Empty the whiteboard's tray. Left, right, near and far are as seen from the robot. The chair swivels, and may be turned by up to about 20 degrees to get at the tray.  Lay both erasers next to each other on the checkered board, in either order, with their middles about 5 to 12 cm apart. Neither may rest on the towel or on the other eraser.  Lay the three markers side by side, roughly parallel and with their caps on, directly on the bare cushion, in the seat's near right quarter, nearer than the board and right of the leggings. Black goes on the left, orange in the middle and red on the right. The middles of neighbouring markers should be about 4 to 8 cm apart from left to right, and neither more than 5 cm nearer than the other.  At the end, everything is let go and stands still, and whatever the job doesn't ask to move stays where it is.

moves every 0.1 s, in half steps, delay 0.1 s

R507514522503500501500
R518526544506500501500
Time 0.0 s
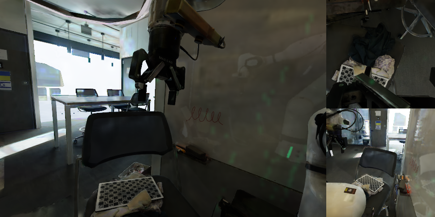C509 R498513326494599486425487435088e609440282

R533550587513500501500
R548570623518500502500
R559586646521500503500
R566594656524498503500
R567596658524498503500
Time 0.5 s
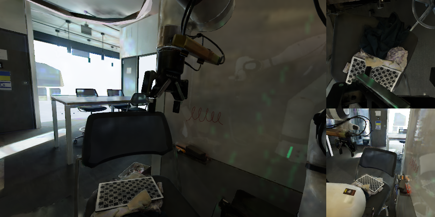C509 R504523343493600495424491435088e608440282

R569596657524498503500
R567596655524498503500
R566594656523498501500
R566594656524498500500
R565594655524496500500
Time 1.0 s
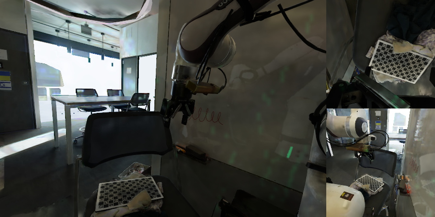C509 R515540372490599510424499436088e602438286

R561588645522496500500
R556584634519496499500
R548570615516496499500
R539560599514496500500
R526538567511496498500
